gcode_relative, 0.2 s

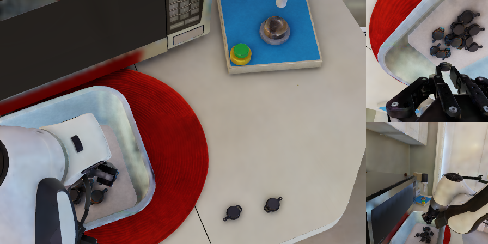R 576 109 89, 33 -31 -89, 65 76 -2, 22. Camera 162 90 954, 45 -14 -88, -31 -95 0

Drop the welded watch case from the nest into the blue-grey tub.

G91 G1 X-2.6 Y6.6 Z-8.9 A0.0 B0.0 C-0.5 S11.3
